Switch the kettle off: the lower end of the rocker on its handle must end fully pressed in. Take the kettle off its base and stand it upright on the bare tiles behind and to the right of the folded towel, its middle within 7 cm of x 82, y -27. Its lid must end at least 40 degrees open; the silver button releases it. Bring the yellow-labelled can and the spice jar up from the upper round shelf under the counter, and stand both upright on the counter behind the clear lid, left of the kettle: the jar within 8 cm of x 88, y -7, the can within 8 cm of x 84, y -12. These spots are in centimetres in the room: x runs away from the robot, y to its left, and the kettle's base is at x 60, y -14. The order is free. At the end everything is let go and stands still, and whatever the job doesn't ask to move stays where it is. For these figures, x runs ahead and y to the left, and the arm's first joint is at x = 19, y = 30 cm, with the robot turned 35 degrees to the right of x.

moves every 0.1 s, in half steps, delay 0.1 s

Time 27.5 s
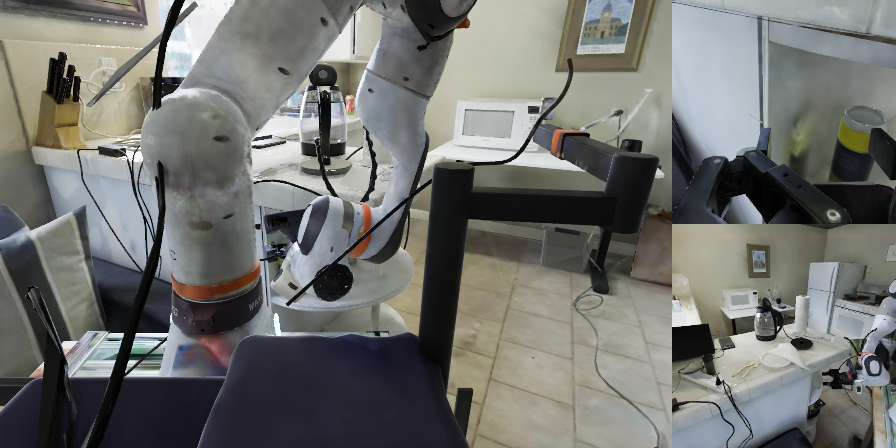C521 R473597474471520594595497531080e522470393

R488550500491508504500
R483542497493506505500
R480536495493504505500
R479532493493502505500
R479530493494502506500
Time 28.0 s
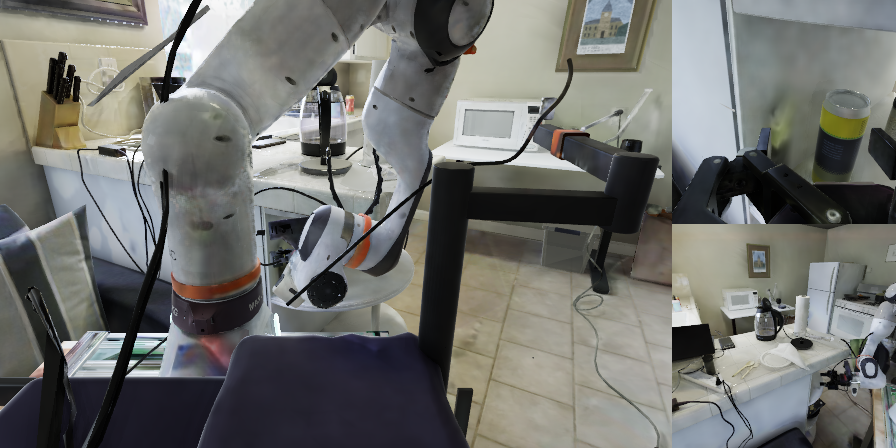C521 R477602477477521595597497524080e526476395

R477528492494502506500
R477526492494502506500
R473522487494502506500
R469518485494500506500
R467516481494498506500
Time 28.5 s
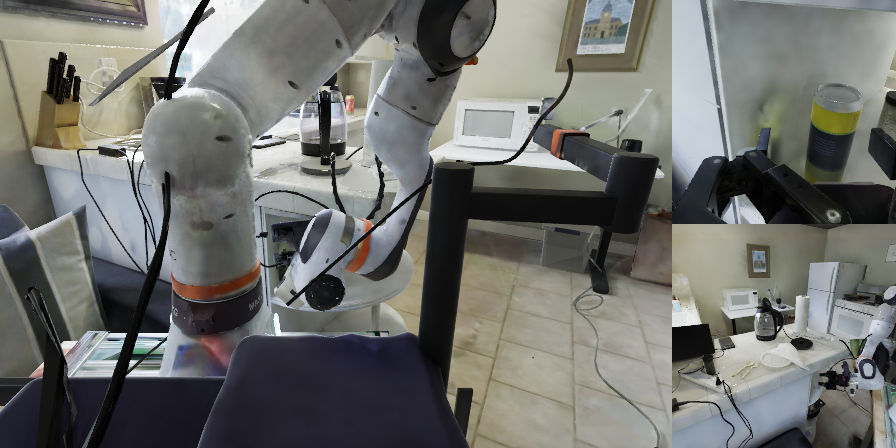C521 R478604479480521596598498520080e527479396

R465514480494496506500
R467512481495496504500
R467512481495496504500
R470512480495496504500
R476508482495496504500
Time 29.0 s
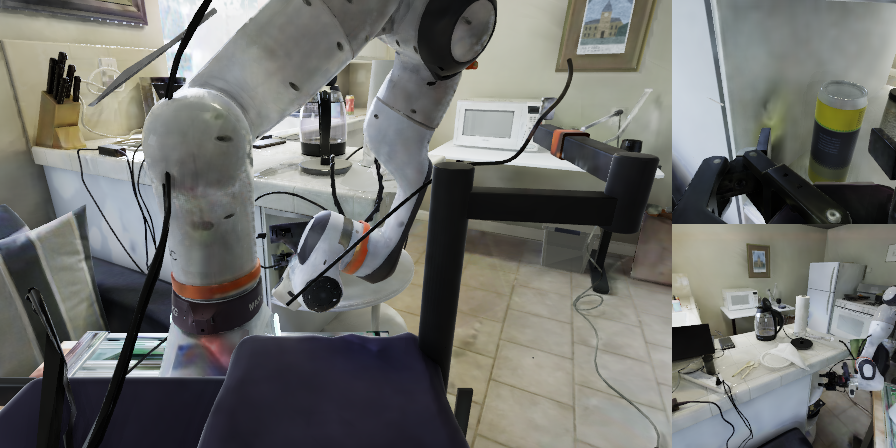C521 R476606479480521596598499521080e527480396

R485504487
R493500492
R500498496
R503496499
R503496499
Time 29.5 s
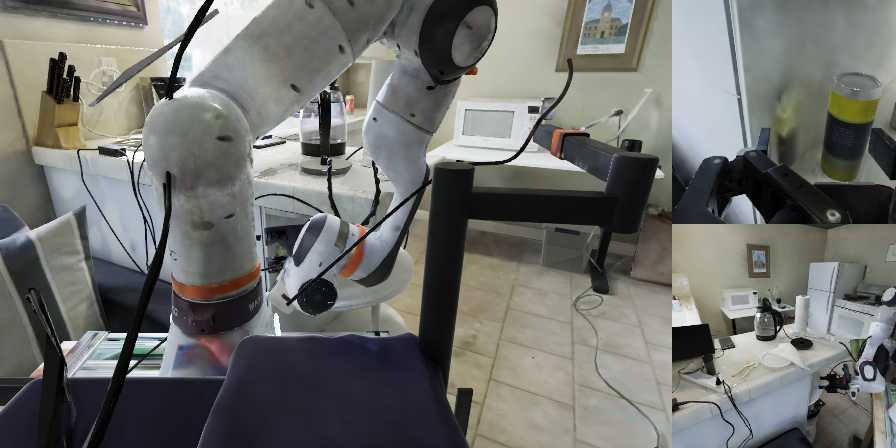C521 R474607477479523595598501522080e528481396

R503494499
R503494499
R504494500
R503494499
R503496499
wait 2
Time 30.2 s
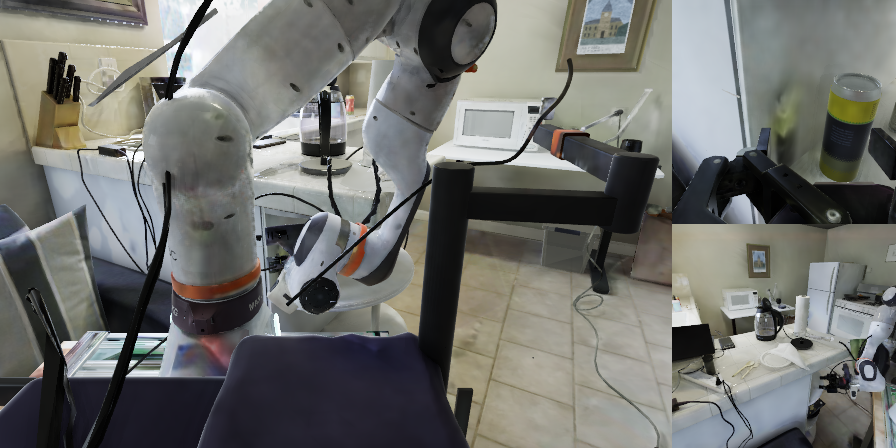C521 R474606477478523595597500523080e528480396

hold
hold
hold
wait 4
R508518518497510498500
R518540533492520498500
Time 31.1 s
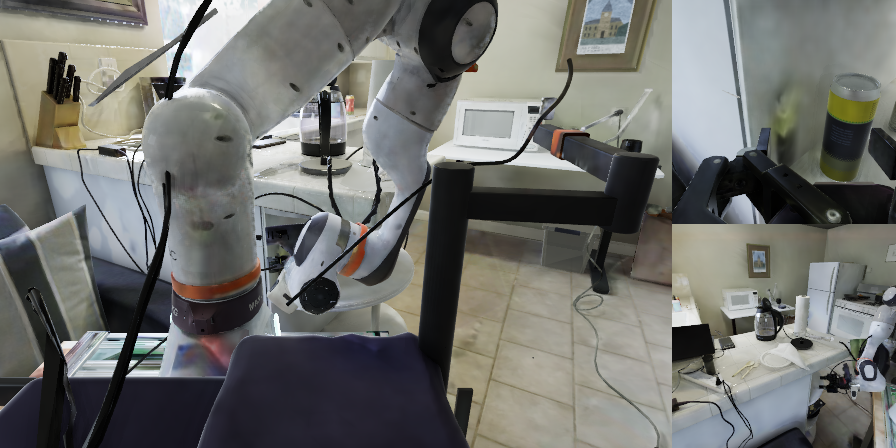C521 R474606477478523595597501522080e528481396

R534548557498528499500
R541554574505528499500
R540552576511524497500
R531548580511524497500
R518540577509522496500
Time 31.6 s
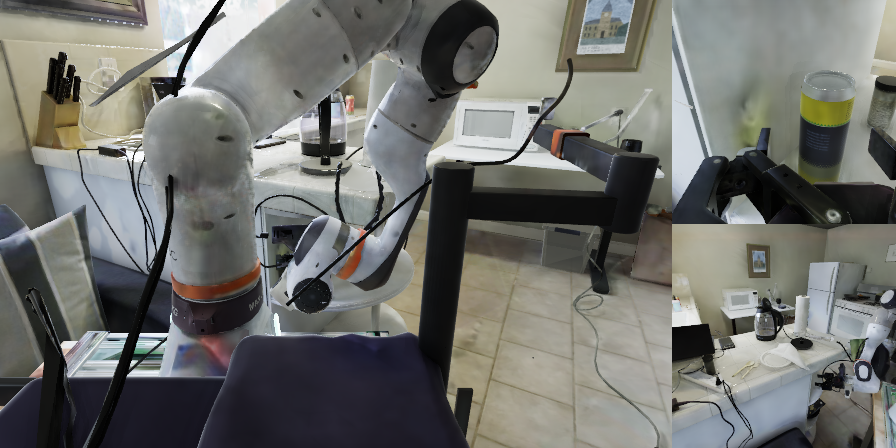C521 R482610486491521597600502509080e530487398

R509534572506518497500
R502528565505516496500
R502526557501514494500
R503524548501512494500
R501524539499512495500
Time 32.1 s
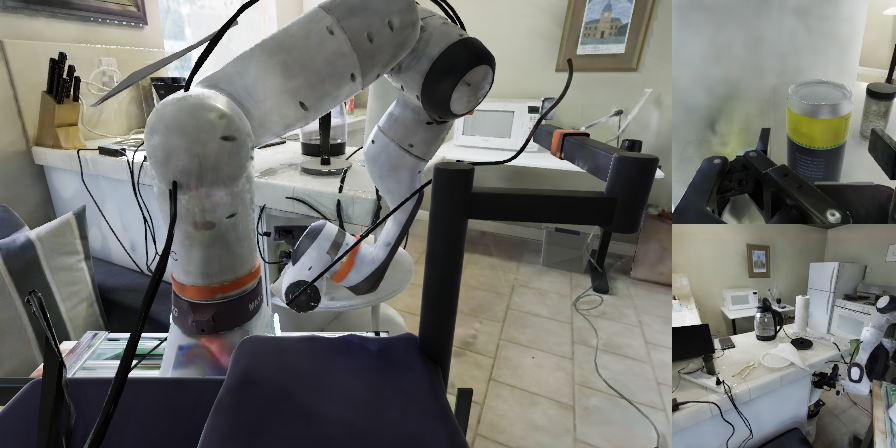C521 R482611496498517598600503502080e531494401

R502524529499510495500
R501524526499510495500
R501524526499510495500
R500524528499510495500
R499524530499510495500
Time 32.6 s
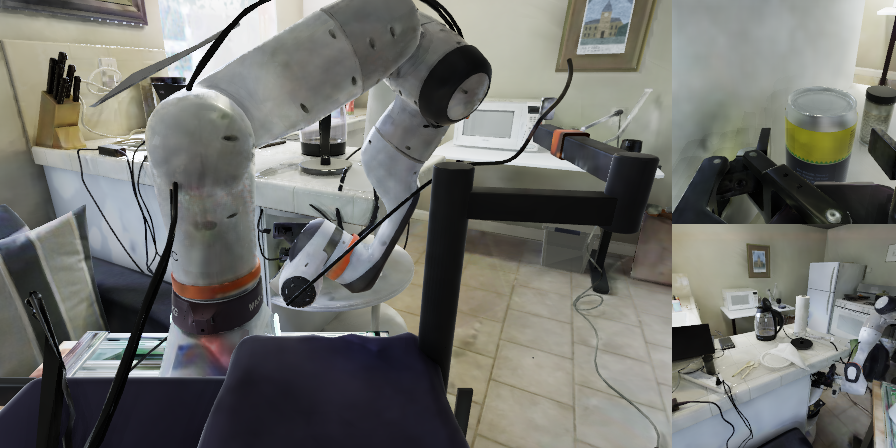C521 R483611500500517598600503499080e531495403

R500524525500508493500
R499526518500506493500e492524530
R499526513499506495500e491522527
R501526510499506495500
R502526508499506495500
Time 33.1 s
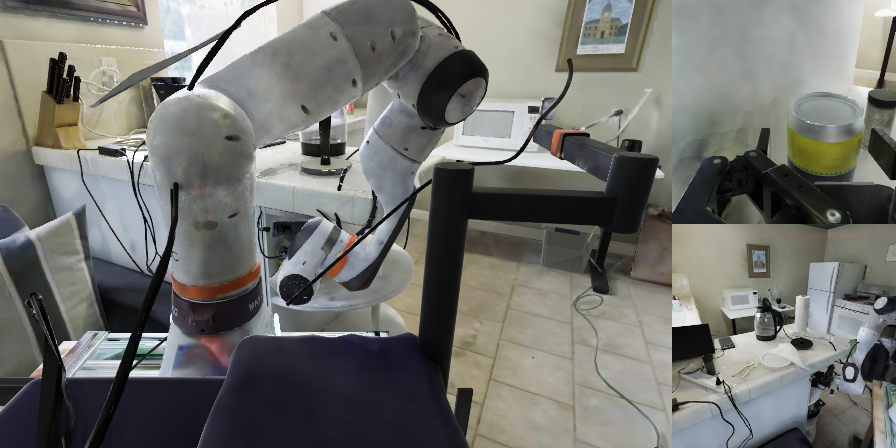C521 R482611502501517599600503498080e530496404

R503526506499506495460
R501524505499506495460
R500518504498504496460
R499510502499502497460
R500506500498500499460
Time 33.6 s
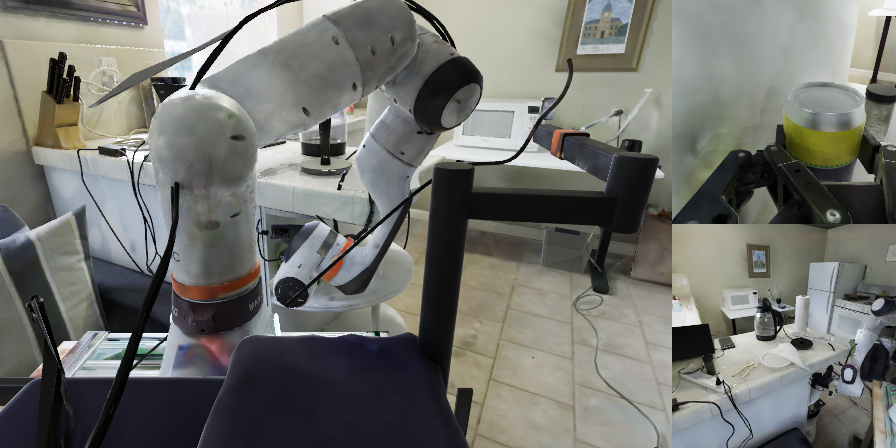C521 R483613503505517598600501495056e530498407

R501506498498500499460
R501506498498500499460
R501506498
R501506498
R502506497
R502506497
R502506497
R502506497
R502506497
R502506497
R502506497
R502506497
R502506497
R502506497
R502498485
R501490473502500501490
R497488445503496499490
R490484416504492500490
R478470398502484501490
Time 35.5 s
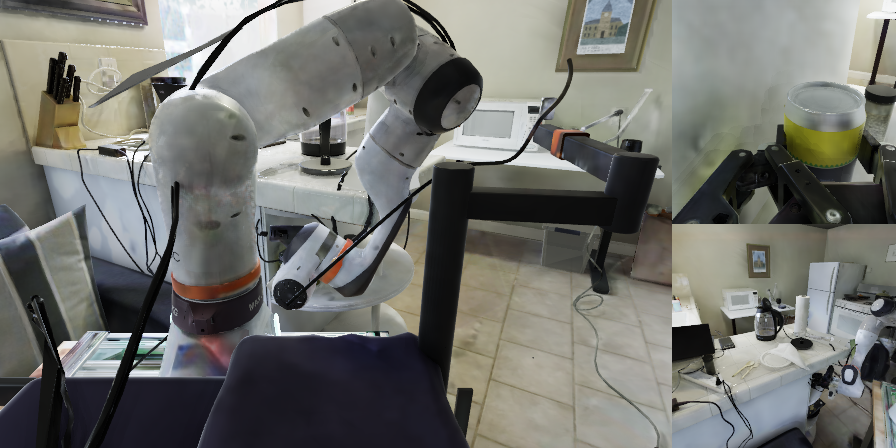C521 R482613500504515599600500496056e530498406

R469456388497478501490
R463442387495472501490
R469440413495476501490
R461416411496466502490
R452392403496454502490
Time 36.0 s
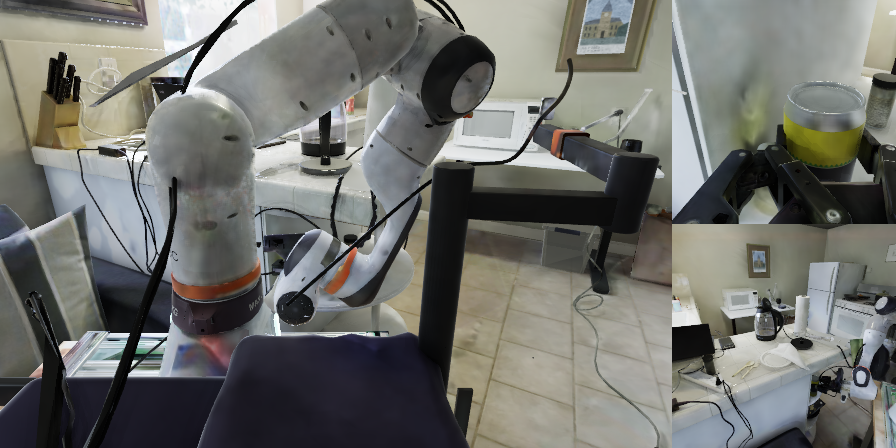C521 R478612484493519598600499507056e530491400

R450386398498448503490e429330450
R458388393498450503490
R464398401498456503490
R462398398500452504490
R457396390501448505490
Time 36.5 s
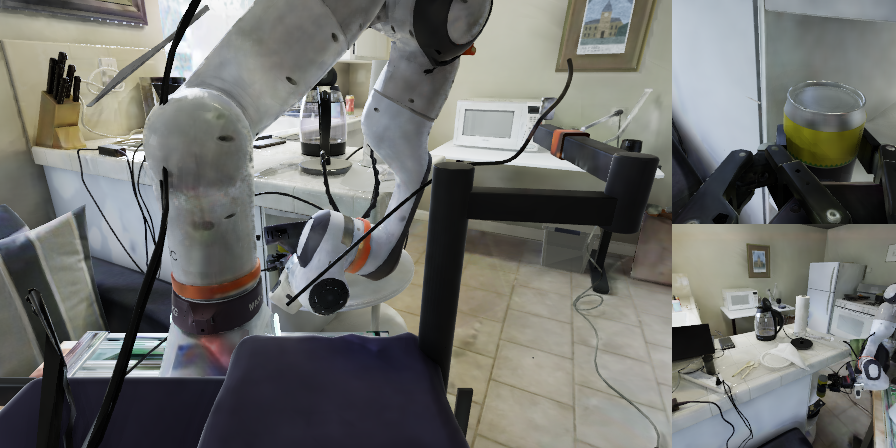C521 R471600470465519592594499535056e523472394

R459384391501444505490
R460374397501444505490
R459350414500444504490
R467376437498460503490
R462364446496458502490
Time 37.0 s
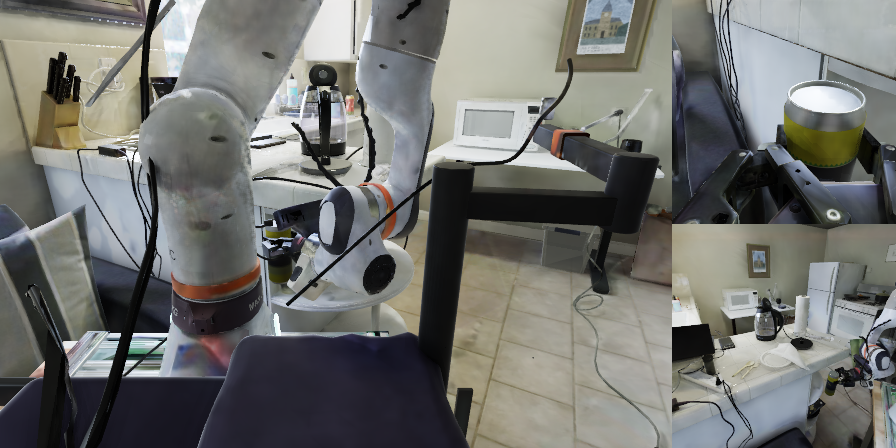C521 R467582457438515577578498563056e508455387

R452352459495460504490
R448332470495458504490
R447328488495464501490
R445332499489468499490
R442344513489476496490
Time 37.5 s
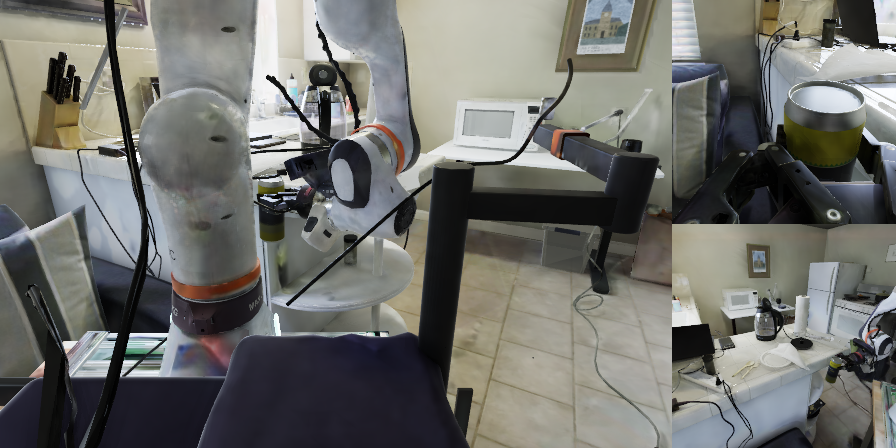C521 R462555459423509564564497577056e480441382

R441354526487484495490
R447366548487494495490
R450374564487502495490
R458388582489508496490
R465398598490512497490
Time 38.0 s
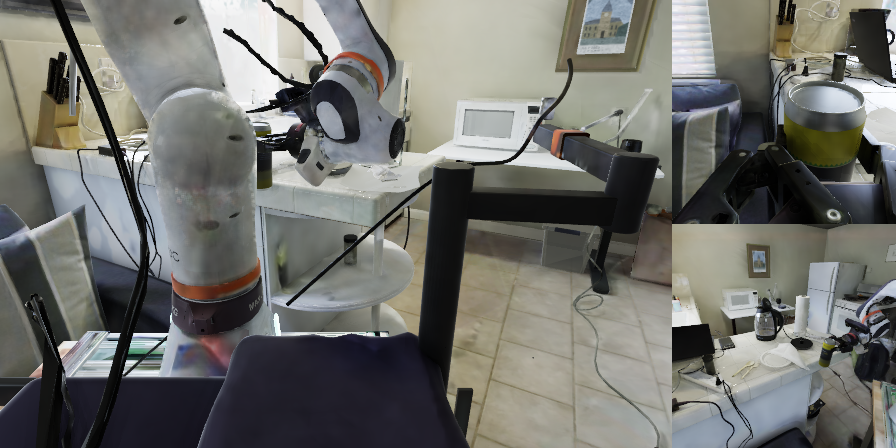C521 R454529472421511560560497580056e449437374

R476426595489514499490
R487452592489516499490
R496468588488518500490
R502484565490514501490
R504490569490514501490
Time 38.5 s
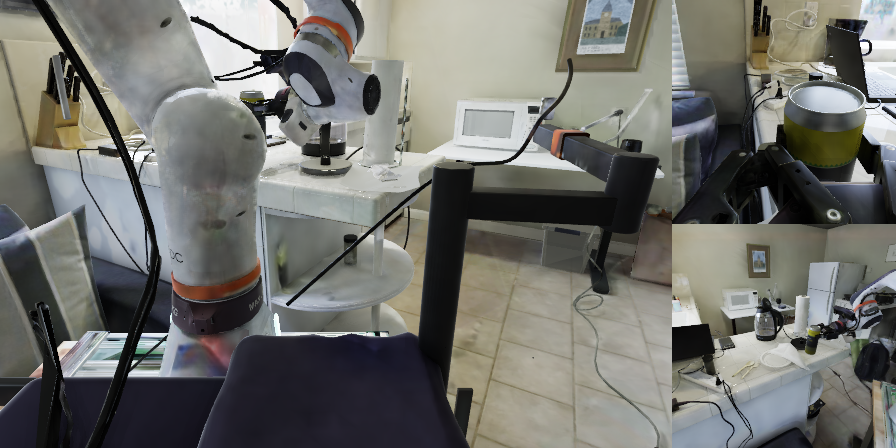C521 R450517490426512566566497575056e438439370

R508492578492516502490
R507492592491518504490
R506496577491514504490
R506498582493514505490
R509500588493518505490
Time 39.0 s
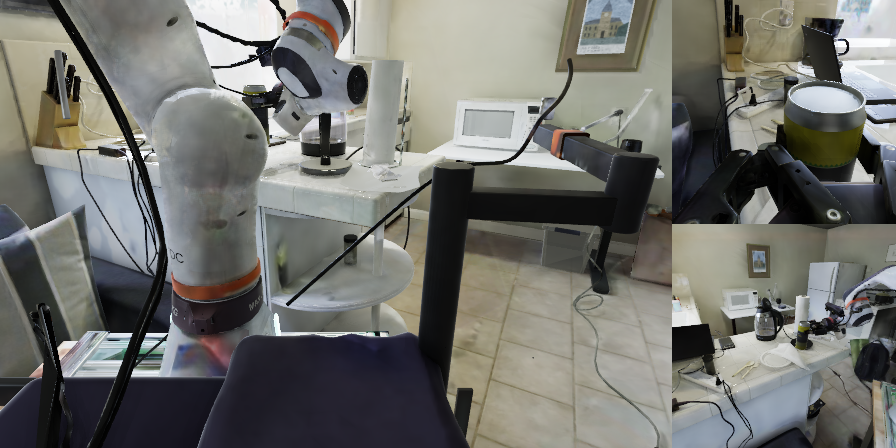C521 R450515503432513572573497569056e441439373

R511500598493520505490
R509502581494516503490
R510502584494514503490
R513502590495516504490
R513502602496520502490
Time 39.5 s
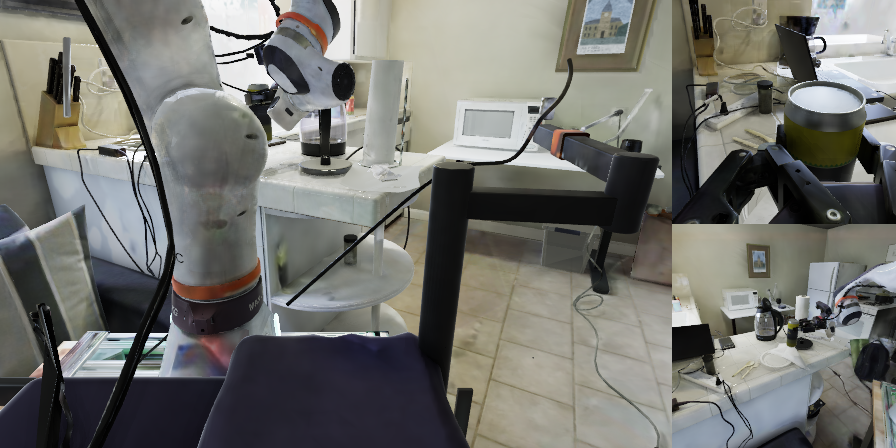C521 R450515518440514578579499561056e448438378

R513502586496516502490
R512502588497516501490
R516502592499518502490
R517502604500520500490
R513502586499514502490
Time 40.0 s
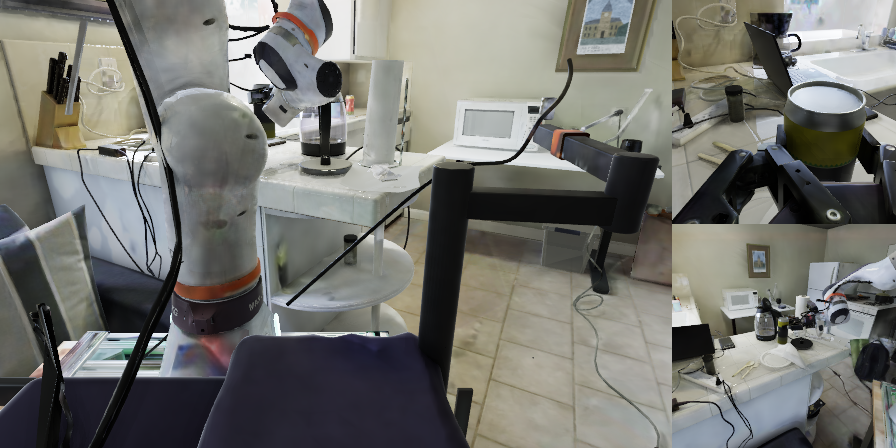C521 R450515533449515584585500552056e459438386

R513502590499514502490
R516502597499518502490
R515502607500520500490
R510500591500516500490
R509502593500516500490
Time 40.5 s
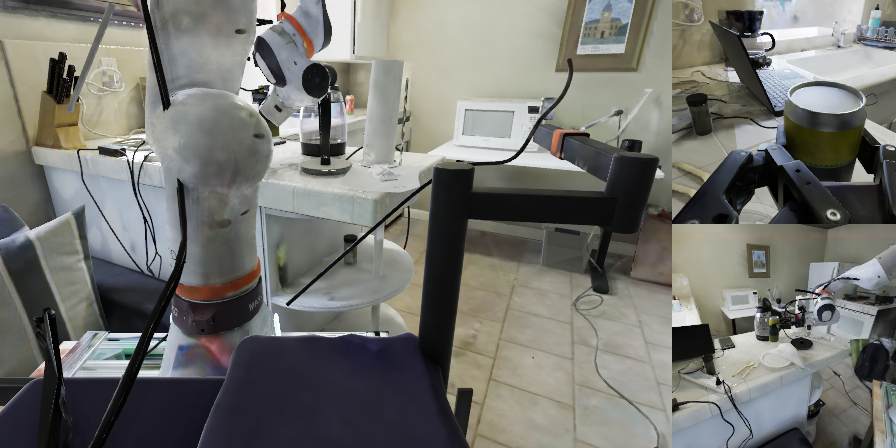C521 R450516548457516589590500543056e473443397

R515504598498518499490
R517506607498520499490
R516502590498516499490
R516512590501514498490
R519520592499516497490
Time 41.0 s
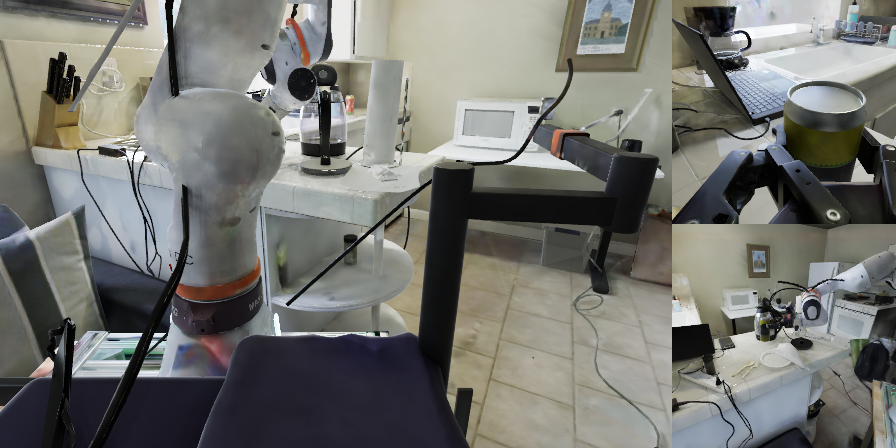C521 R450520563465517592594502535056e481451410

R520524594499518497490
R516518581499514497490
R513522563501510498490
R515520543502508497490
R517518531502506497490
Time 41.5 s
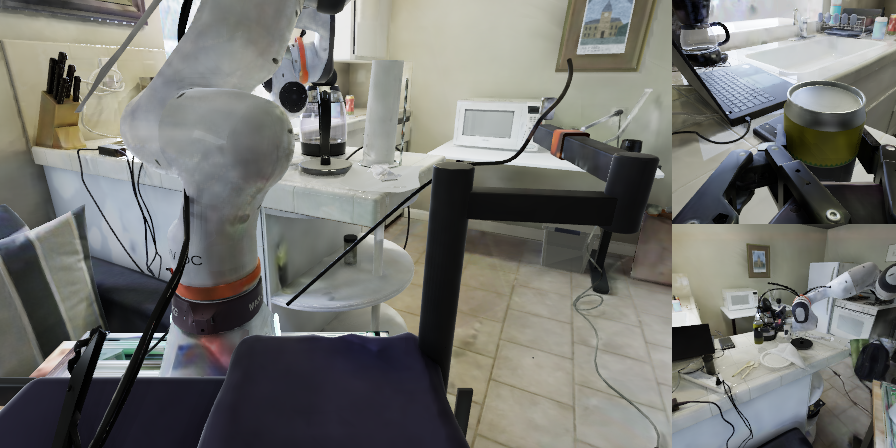C521 R451529574472518594596502528056e483459421

R517510523502506497490
R516500521e489508512
R515486518
R513480514505502499490
R511484509
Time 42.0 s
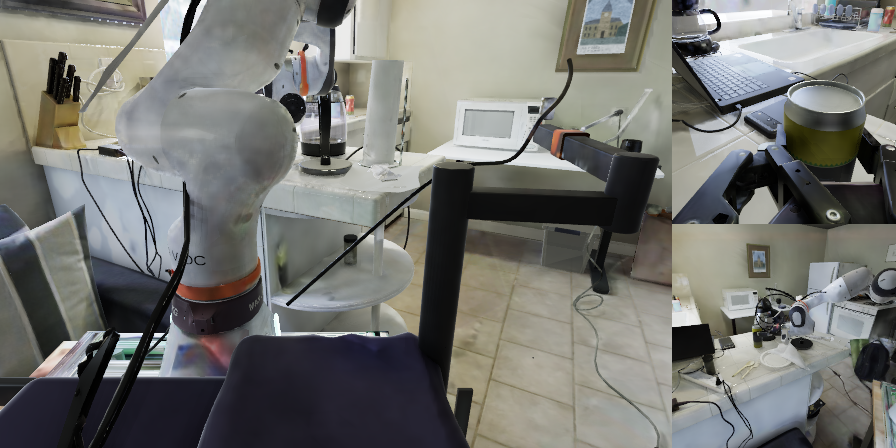C521 R451535577474519595596501526056e482463424

R514490508
R514496508
R513502505
R513502505
R512502502
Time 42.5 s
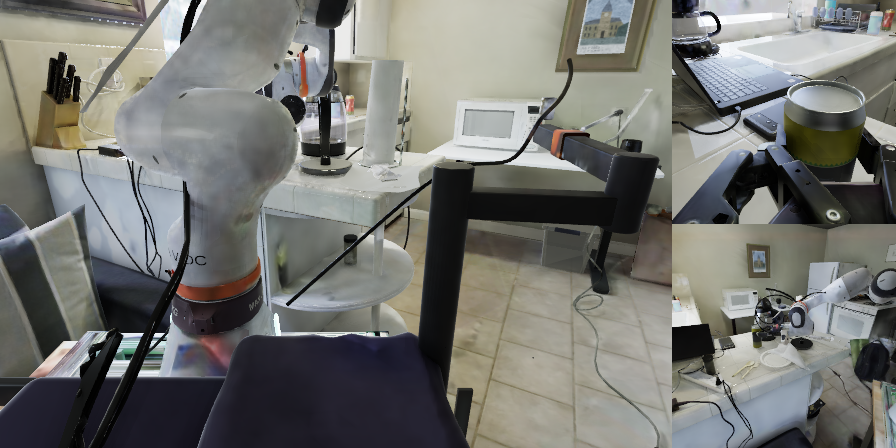C521 R451535577474518595596501526056e482463425

R512502502
R512502502
R512502502
R512502502
R512502502
R511502501
R509502500
R507502500
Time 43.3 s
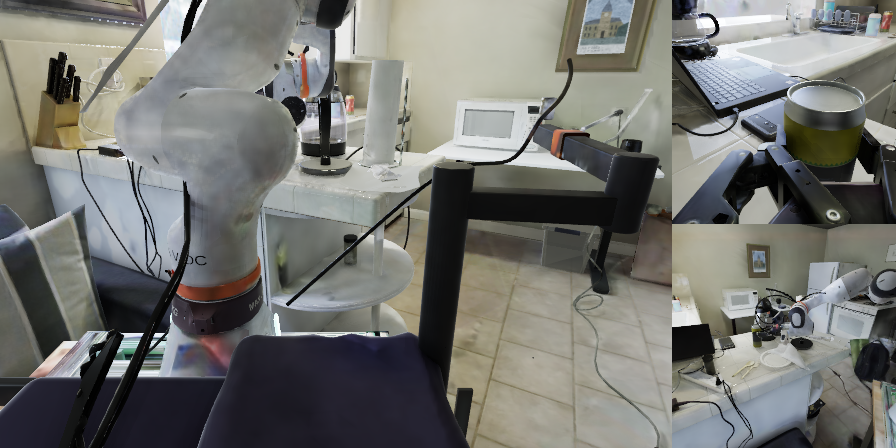C521 R452535578474517595597501526056e482463425

R505502499
R504502498
R504502498
R504502498
R504502498498500499524
R503502495498500499524
R509500473498500499524
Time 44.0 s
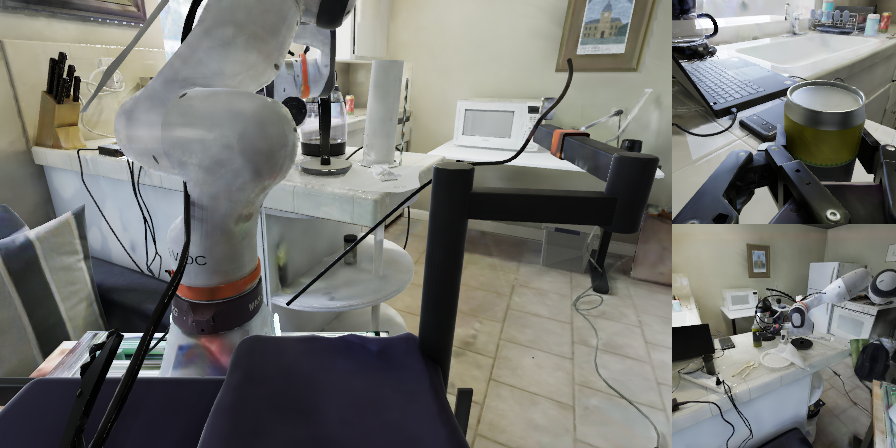C521 R453535578475518595597500525064e483463425

R510494450500500500516
R510486423500496500506
R510474398502494501500
R507464391504492500500
R501464381504488500500
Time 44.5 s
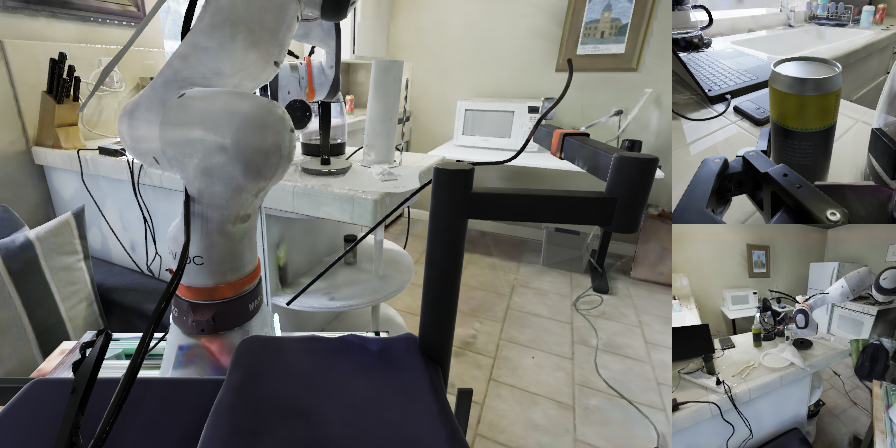C521 R458537570476519595597501524080e484459420

R496468373504484500500e461416399
R493474367504482500500e452418399
R488478387502484501500
R488482385502484501500
R487484382502480501500
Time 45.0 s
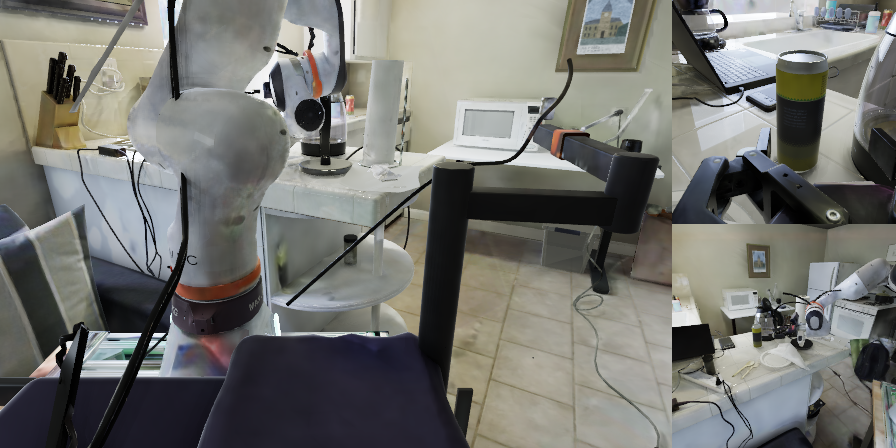C521 R461535555471518594595500530080e481450408

R487488373503478502500
R486488391502480501500
R484492387502480501500
R480494382499478502500
R480496373499474502500
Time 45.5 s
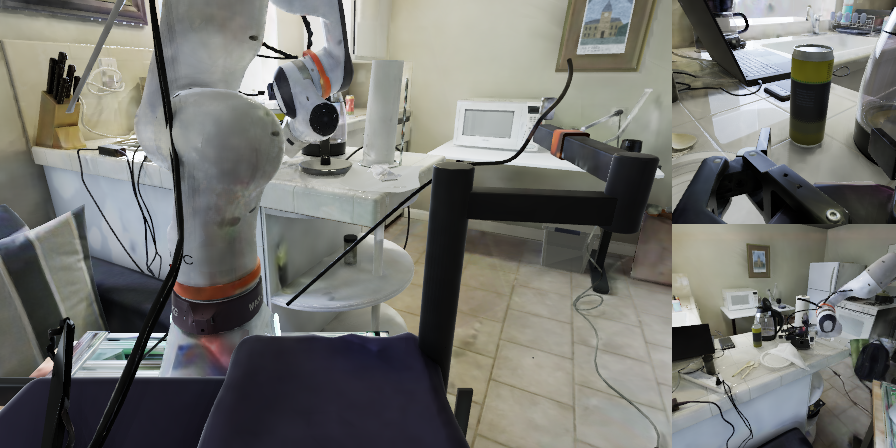C521 R463535540462516591592500538080e476444399

R482496391499478502500
R484496387499480502485
R484498383499478502485
R483500373499476502488
R485500390499480502500
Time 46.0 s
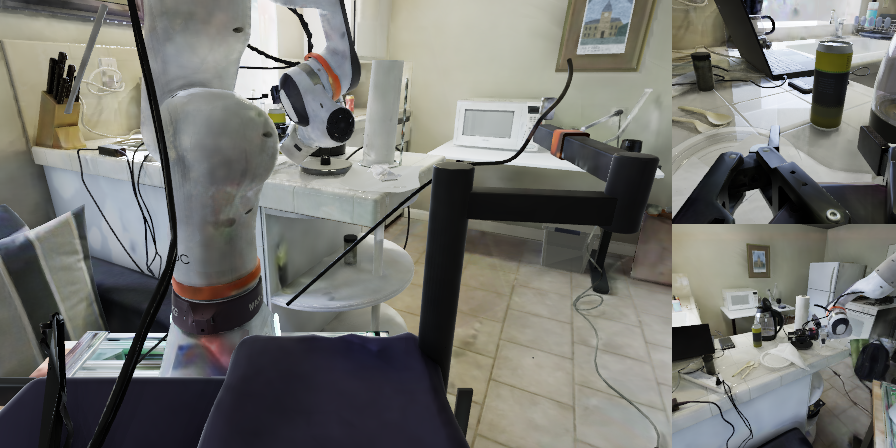C521 R463536524453514587588499548065e471440391

R486502388496482502500
R483502384496480502500
R482504374496478502500
R484502392496482502500
R485506390496482502500
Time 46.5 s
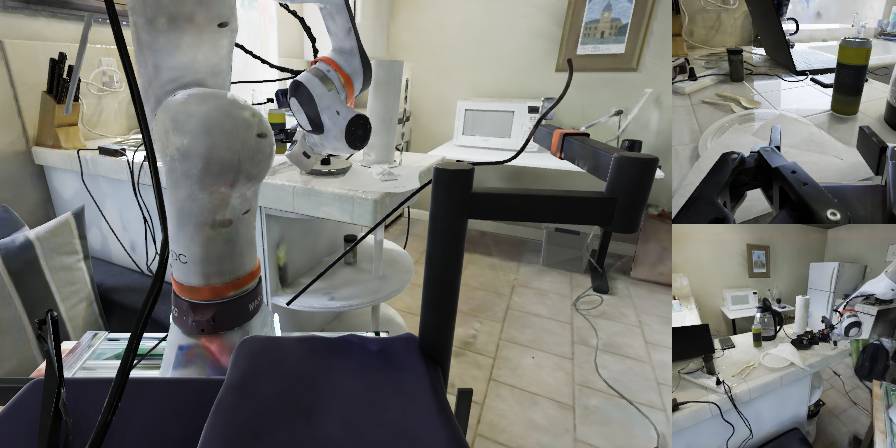C521 R465537509445513583583498555064e465438385

R483508384496480502500
R482510374498480503500
R484508394497484505500
R484512392497484505500
R481516388498482503500
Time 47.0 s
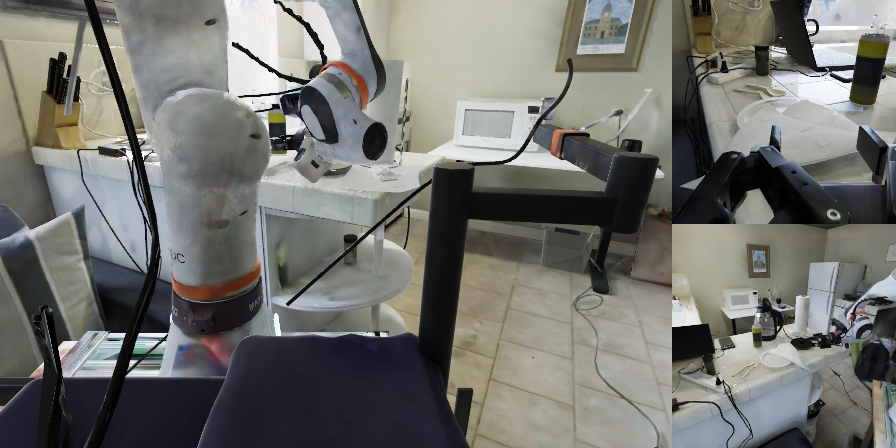C521 R465538494439512578579499561064e463437381

R482520379499482502500
R482516398499484502500
R482520398499486502500
R482524395501486503500
R482530386501484503500
